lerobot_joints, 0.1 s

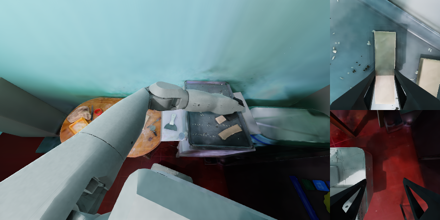R joints 29 -9 -8 47 -2 1 12, 43 -382 -237, 35 0 -94, 0 -100 0, 89. L joints 70 2 -98 -64 106 48 -32, 618 -234 264, 24 -23 -94, -69 -73 0, 41. Torso joints -149. Base. Head 18 58. Camera 141 73 925, 50 18 -85, 33 -94 -1
{"right_j1.pos": 29.0, "right_j2.pos": -9.4, "right_j3.pos": -7.5, "right_j4.pos": 47.1, "right_j5.pos": -2.4, "right_j6.pos": 1.4, "right_j7.pos": 11.8, "right_grip.pos": 99, "left_j1.pos": 69.6, "left_j2.pos": 2.2, "left_j3.pos": -98.2, "left_j4.pos": -63.7, "left_j5.pos": 106.4, "left_j6.pos": 48.2, "left_j7.pos": -32.4, "left_grip.pos": 46, "t1.pos": -148.7, "forward.pos": 0.0, "left.pos": 0.0, "turn_left.pos": 0.0, "pan.pos": 18.0, "tilt.pos": 58.3}

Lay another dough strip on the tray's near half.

{"right_j1.pos": 29.0, "right_j2.pos": -9.4, "right_j3.pos": -7.5, "right_j4.pos": 47.1, "right_j5.pos": -2.4, "right_j6.pos": 1.4, "right_j7.pos": 11.8, "right_grip.pos": 99, "left_j1.pos": 69.6, "left_j2.pos": 2.0, "left_j3.pos": -98.2, "left_j4.pos": -63.5, "left_j5.pos": 106.3, "left_j6.pos": 48.3, "left_j7.pos": -32.3, "left_grip.pos": 45, "t1.pos": -148.7, "forward.pos": 0.0, "left.pos": 0.0, "turn_left.pos": 0.0, "pan.pos": 17.9, "tilt.pos": 58.4}
